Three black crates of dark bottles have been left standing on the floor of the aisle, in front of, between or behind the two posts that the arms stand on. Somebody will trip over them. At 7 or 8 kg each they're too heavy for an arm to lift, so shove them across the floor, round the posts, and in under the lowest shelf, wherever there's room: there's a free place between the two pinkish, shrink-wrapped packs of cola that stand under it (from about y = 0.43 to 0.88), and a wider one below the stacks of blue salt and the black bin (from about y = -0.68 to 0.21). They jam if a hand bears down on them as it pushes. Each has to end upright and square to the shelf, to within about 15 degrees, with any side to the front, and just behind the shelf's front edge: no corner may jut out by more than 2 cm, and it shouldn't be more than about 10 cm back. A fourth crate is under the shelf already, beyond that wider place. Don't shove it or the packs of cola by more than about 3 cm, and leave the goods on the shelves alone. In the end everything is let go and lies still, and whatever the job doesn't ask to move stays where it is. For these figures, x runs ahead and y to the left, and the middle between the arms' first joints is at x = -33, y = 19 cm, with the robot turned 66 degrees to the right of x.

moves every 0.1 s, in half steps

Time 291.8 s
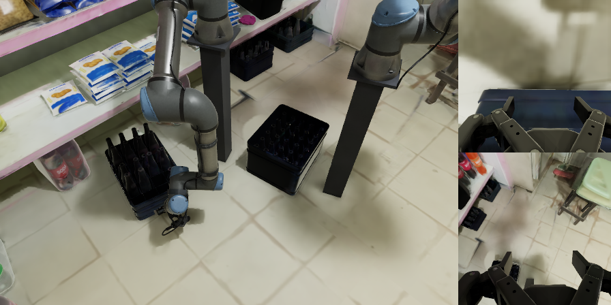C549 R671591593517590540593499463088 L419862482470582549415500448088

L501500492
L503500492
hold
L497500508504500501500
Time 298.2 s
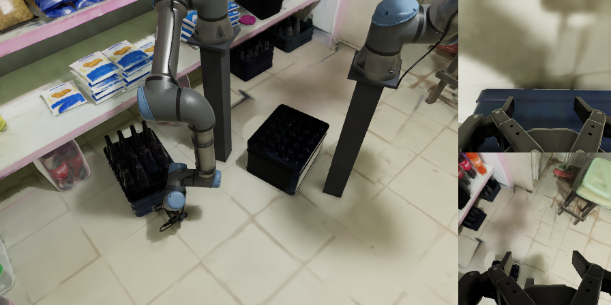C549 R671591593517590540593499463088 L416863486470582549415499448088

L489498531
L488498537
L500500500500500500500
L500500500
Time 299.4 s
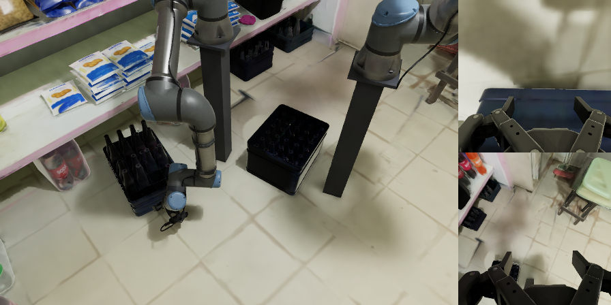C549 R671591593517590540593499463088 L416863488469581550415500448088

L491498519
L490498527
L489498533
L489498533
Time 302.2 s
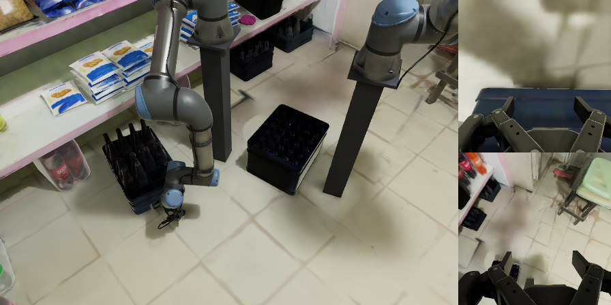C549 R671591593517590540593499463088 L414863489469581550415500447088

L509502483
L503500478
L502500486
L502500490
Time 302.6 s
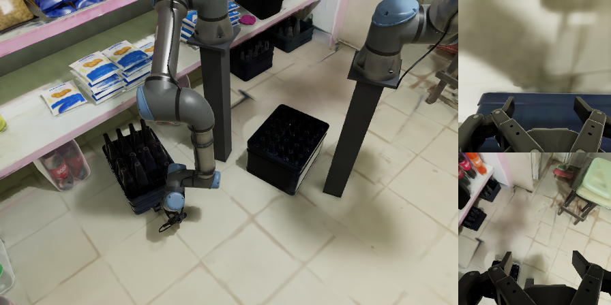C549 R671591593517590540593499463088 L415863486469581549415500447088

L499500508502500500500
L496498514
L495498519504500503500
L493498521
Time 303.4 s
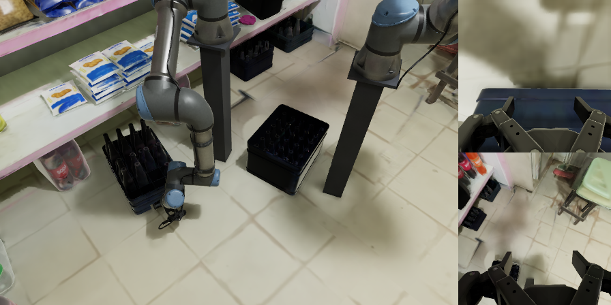C549 R671591593517590540593499463088 L414862490468581550415499447088

L500500500500500500500
L500500500
L503502494
L499500496
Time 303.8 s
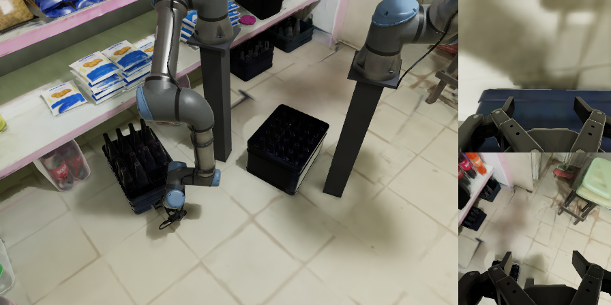C549 R671591593517590540593499463088 L414863490469581550415500447088

hold
L497500506
L496498514
L495498519502500500500
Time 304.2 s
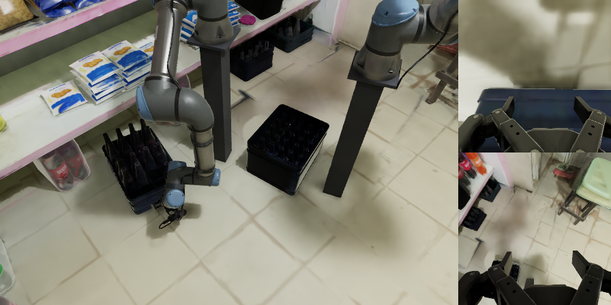C549 R671591593517590540593499463088 L414863490468581550415499447088

L495498519
L492498525
L491498531
L488498537
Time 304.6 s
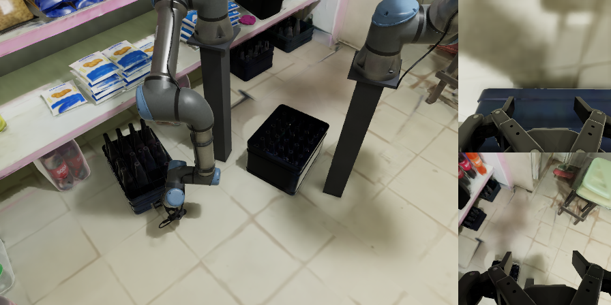C549 R671591593517590540593499463088 L414862491469581549415499447088

L487496543
L500500500500500500500
L500500500
L509506479
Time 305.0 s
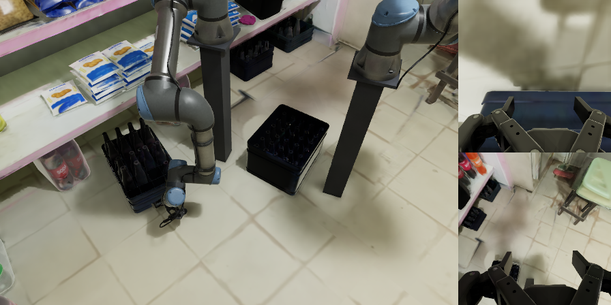C549 R671591593517590540593499463088 L415863491469581549415499447088

L502502486
L501500494
L499500508504500501500
L496498514508500501500
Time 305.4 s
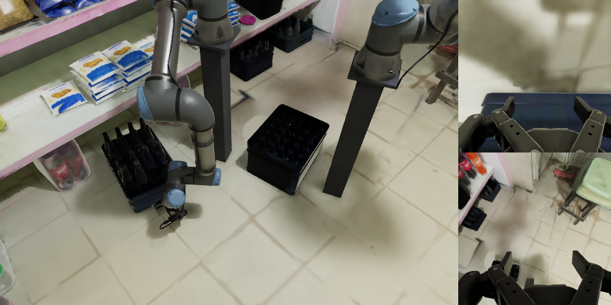C549 R671591593517590540593499463088 L415863490468581550415499447088

L493498519506500501500
L493498521
L493500521
L495498517
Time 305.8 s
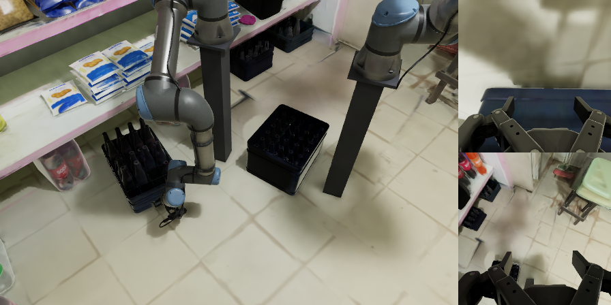C549 R671591593517590540593499463088 L414862493468580551415500447088

L495498519
L494498523
L492498523
L491498529
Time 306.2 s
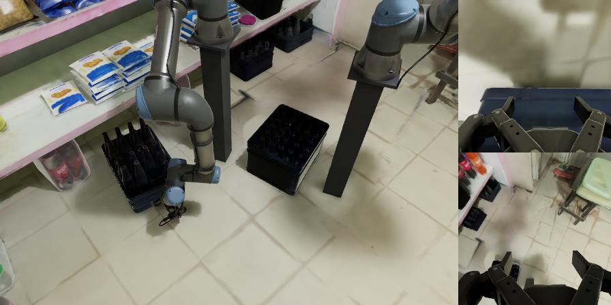C549 R671591593517590540593499463088 L414862493468581550415499447088

L491498533
L490498537
L488498539
L500500500500500500500
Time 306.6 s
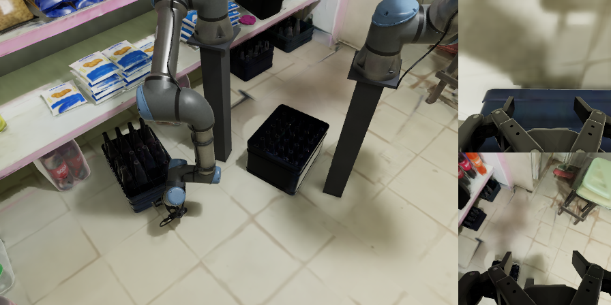C549 R671591593517590540593499463088 L414862493468581550415499447088

L500500500
L511504481
L505502483
L501500494
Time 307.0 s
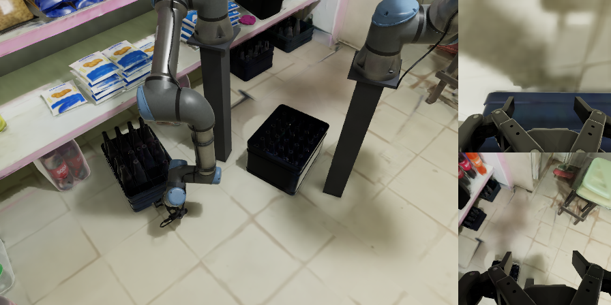C549 R671591593517590540593499463088 L415862491468581549415499447088

L491502493502500500500
L482504487504500499500
L478506482
L484502500
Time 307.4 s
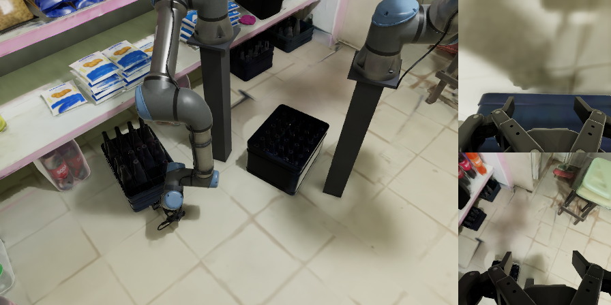C549 R671591593517590540593499463088 L413863489469580551415500447088

L492500511
L493498519
L493498517
L493498519
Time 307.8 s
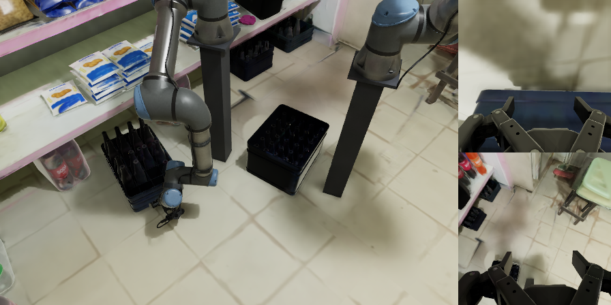C549 R671591593517590540593499463088 L412863493469580551415501447088

L494498515
L494496515
L493496519
L493496519
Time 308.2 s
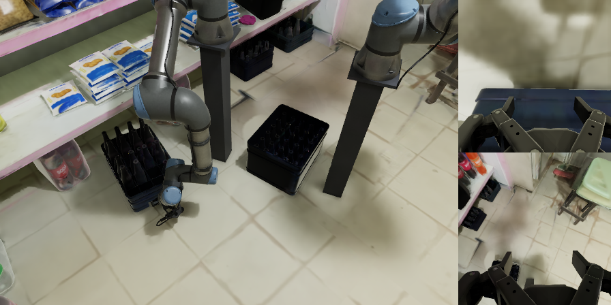C549 R671591593517590540593499463088 L411863493469581550415500447088

L500500500500500500500
L500500500
L505504483
L500500484
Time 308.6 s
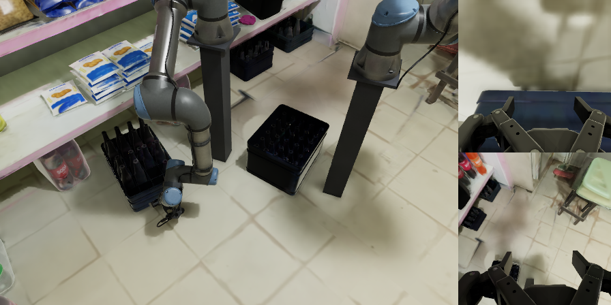C549 R671591593517590540593499463088 L412863492469581550415500447088

L501500492
L499500508
L496498514502500502500
L495498519
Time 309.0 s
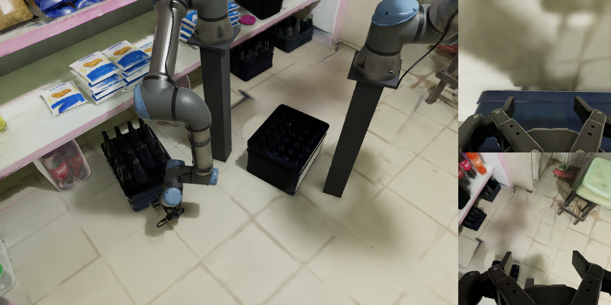C549 R671591593517590540593499463088 L412863493469581550415500447088

L493498519
L495500521
L493498521
L492498527
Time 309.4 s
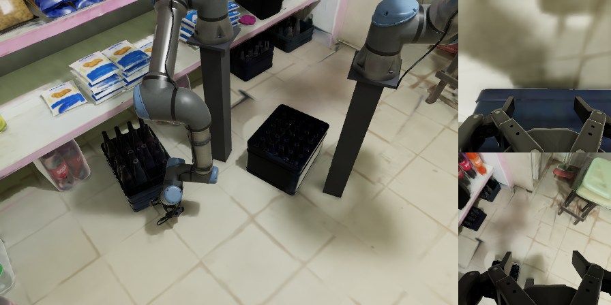C549 R671591593517590540593499463088 L411863494468581549415499447088

L491498535
L500500500500500500500
L500500500
L507504491
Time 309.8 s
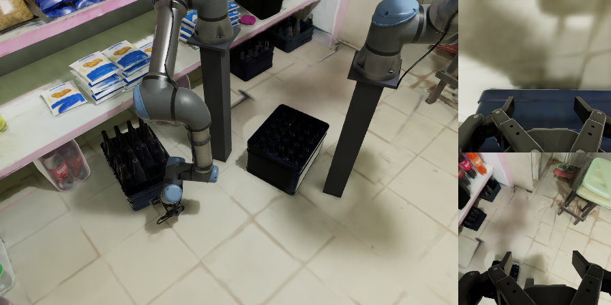C549 R671591593517590540593499463088 L412863495468581549415499447088

L504500490
hold
L499500506502500500500
L496500514506500499500
L495498519
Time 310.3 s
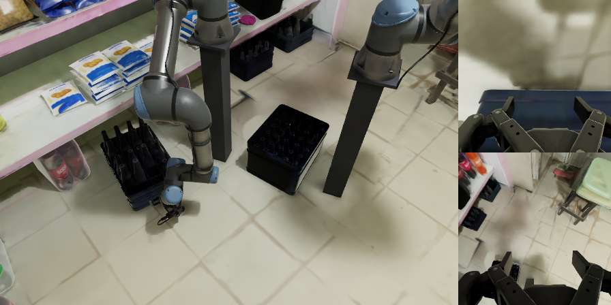C549 R671591593517590540593499463088 L412863495469580550415500447088

L493498521
L495498521
L494498527
L491498533
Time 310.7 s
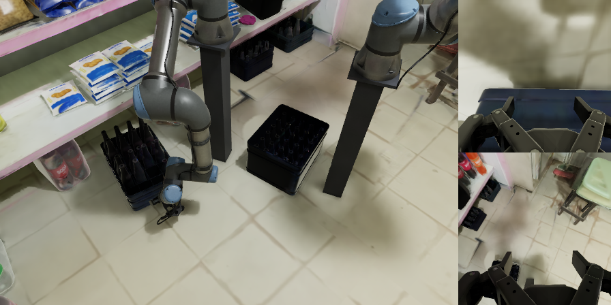C549 R671591593517590540593499463088 L411863495469581550415500447088

L490498539
L490498539
L489498545
L500500500500500500500
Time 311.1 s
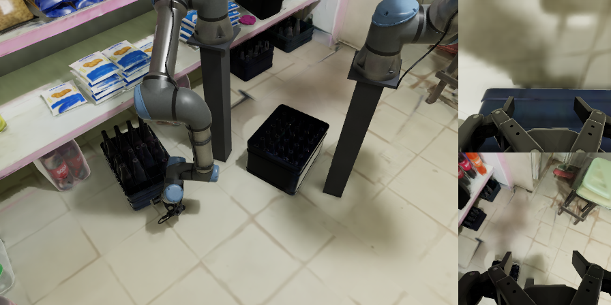C549 R671591593517590540593499463088 L412862496469581550415500447088

L500500500
L510502489
L504500486
L501500492
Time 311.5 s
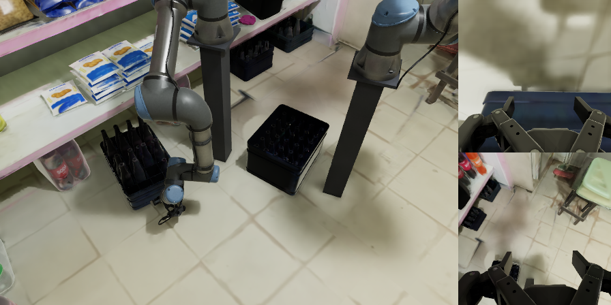C549 R671591593517590540593499463088 L413862495468581550415500447088

hold
L491502495
L482504485502500500500
L478506482
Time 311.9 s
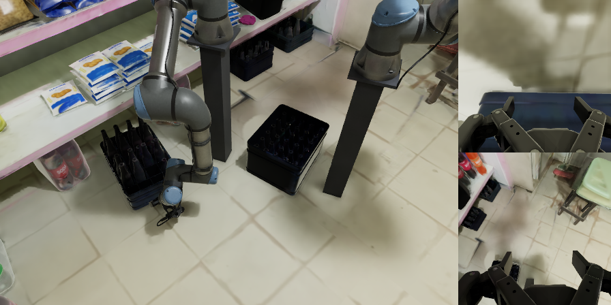C549 R671591593517590540593499463088 L411863493468581550415500447088

L486502498
L492500513
L495498521
L493498517
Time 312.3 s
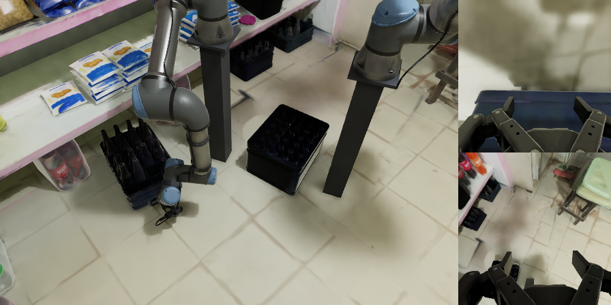C549 R671591593517590540593499463088 L410863495468580550415500447088

L493498517
L493498517
L493496519
L492496525
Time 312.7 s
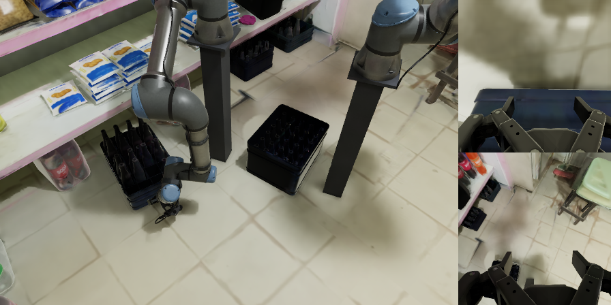C549 R671591593517590540593499463088 L409863496469581549415500447088

L492496525
L491496529
L489498533
L488498537
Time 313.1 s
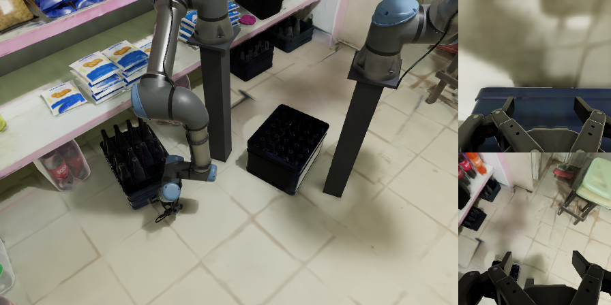C549 R671591593517590540593499463088 L410862496468581549415499447088

L500500500500500500500
L500500500
L501500494
L505500493
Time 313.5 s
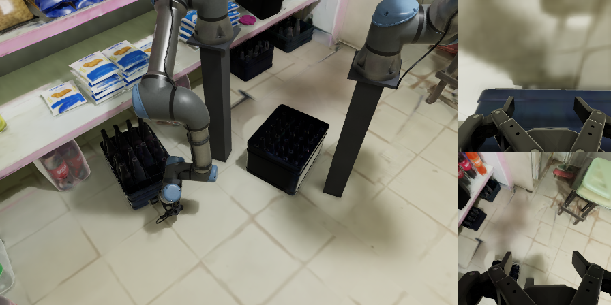C549 R671591593517590540593499463088 L410862496468581549415499447088

hold
L497500506
L496498514504500501500
L495498519
L495498521
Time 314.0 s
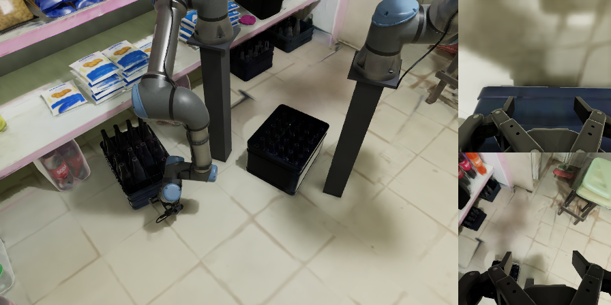C549 R671591593517590540593499463088 L410862497468580550415500447088

L495498519
L494498527
L493498533
L490498539
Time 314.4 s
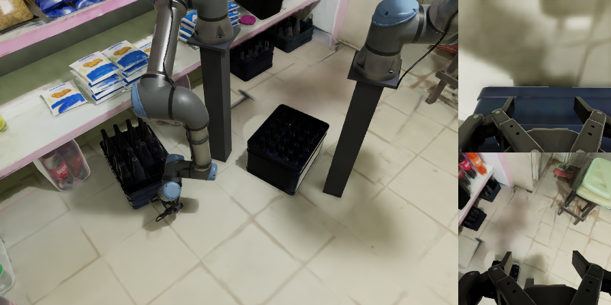C549 R671591593517590540593499463088 L410862497468581549415499447088

L500500500500500500500
L500500500
L505504491
L500502490
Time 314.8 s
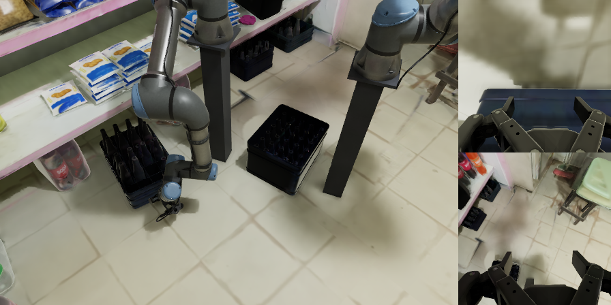C549 R671591593517590540593499463088 L410862497468581549416499447088

L501500494
L499498508504500501500
L498498514506500501500
L495498517
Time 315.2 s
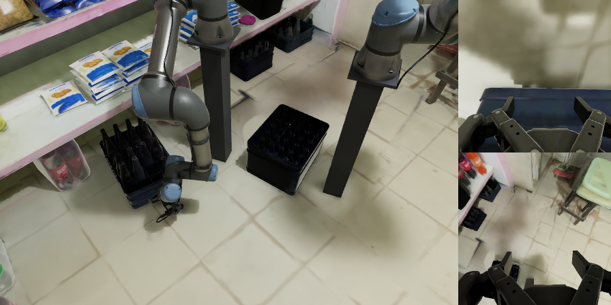C549 R671591593517590540593499463088 L410861498468580550416500446088

L495498519
L495498521
L495498521
L494498527
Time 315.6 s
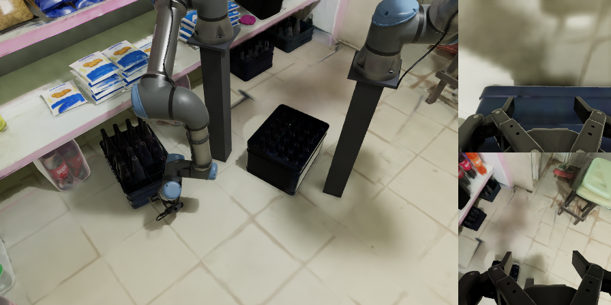C549 R671591593517590540593499463088 L410861499468581549416500446088

L491498533
L491498533
L490498537
L500500500500500500500
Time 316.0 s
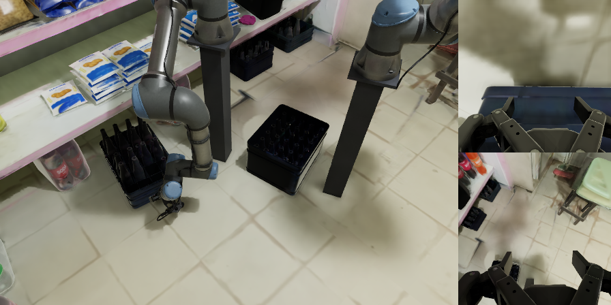C549 R671591593517590540593499463088 L411861499468581549416499446088

L500500500
L505504491
L500500490
L502500490
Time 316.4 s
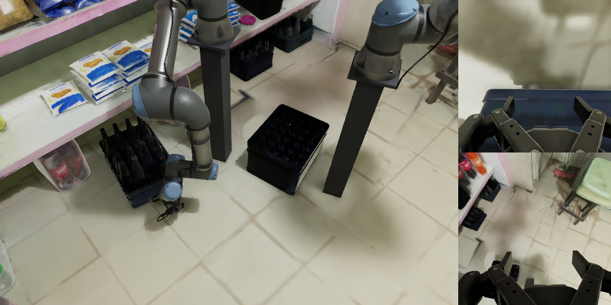C549 R671591593517590540593499463088 L411861498468581549416499446088

L491504493502500500500
L484508485
L479512480504500501500
L486506500
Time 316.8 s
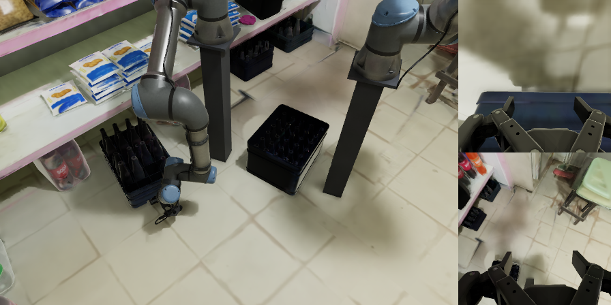C549 R671591593517590540593499463088 L409863496468580550415500447088

L490502513
L493498521
L493498517
L493498517
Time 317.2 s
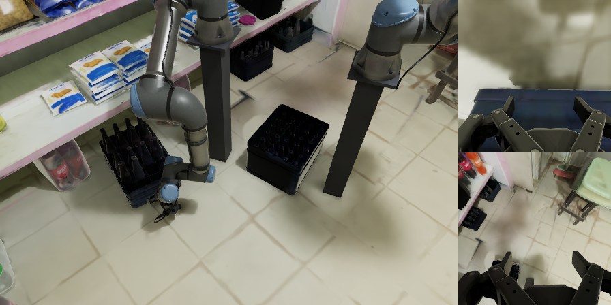C549 R671591593517590540593499463088 L407863498468580551415500447088

L493498519
L492498523
L491496529
L491498529
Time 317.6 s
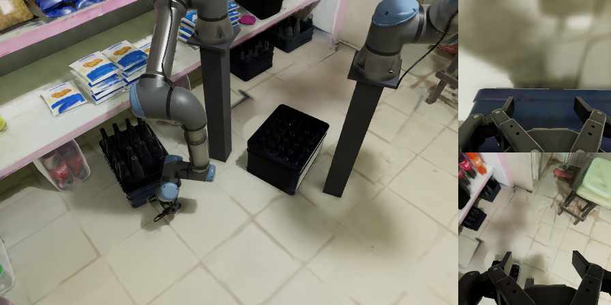C549 R671591593517590540593499463088 L408863498468581550416500447088

L500500500500500500500
L500500500
L507502491
L501500494
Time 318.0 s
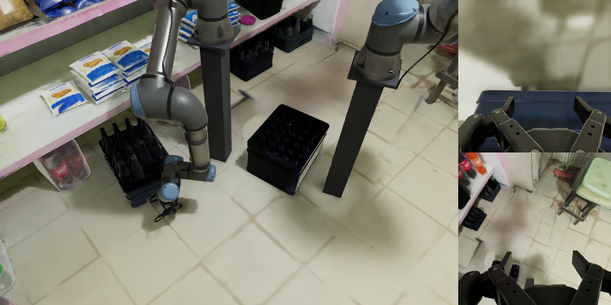C549 R671591593517590540593499463088 L408863498468581550415500447088

hold
L499500506
L496498514502500500500
L495498519
L495498519
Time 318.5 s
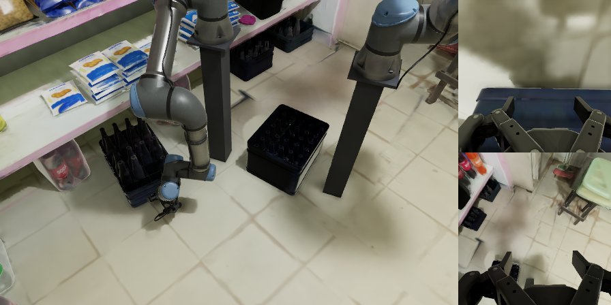C549 R671591593517590540593499463088 L408862500468581550415500447088

L495498519
L494498525
L491498533
L500500500500500500500
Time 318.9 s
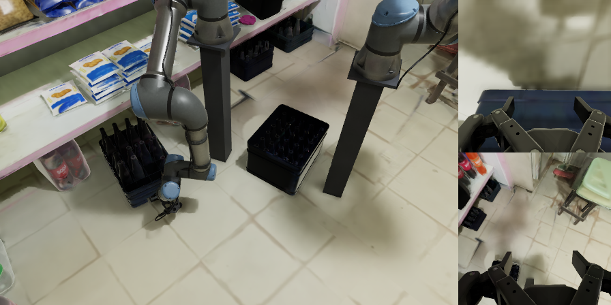C549 R671591593517590540593499463088 L408862500468581549415499447088

L500500500
L510502475
L501500482
L502500488
